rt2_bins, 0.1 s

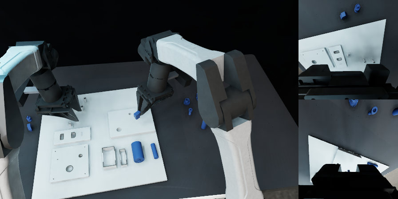R 372 -46 80, -5 15 -99, -90 -43 -2, 9. L 391 155 80, -3 -10 -99, 98 -17 -2, 38. Camera -115 0 707, 64 -10 -76, -15 -99 0

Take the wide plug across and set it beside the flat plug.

0 128 131 128 131 125 109 255 128 113 129 126 124 133 124
